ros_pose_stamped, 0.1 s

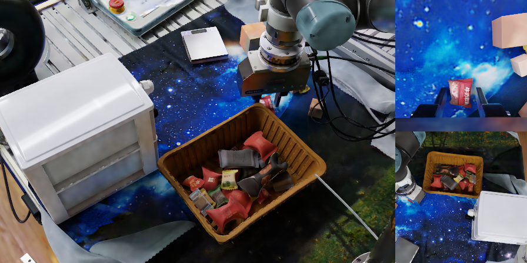R 492 -131 12, 0 -1 -100, -54 -84 0, 42. Camera 123 411 724, 46 -40 -79, -65 -76 1
pose: {position: {x: 0.4922, y: -0.1314, z: 0.0123}, orientation: {x: 0.960, y: -0.281, z: 0.003, w: 0.003}}
gripper: {position: 0.0418}

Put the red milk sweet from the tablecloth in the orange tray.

pose: {position: {x: 0.4918, y: -0.1313, z: 0.0146}, orientation: {x: 0.961, y: -0.277, z: 0.002, w: 0.003}}
gripper: {position: 0.0350}
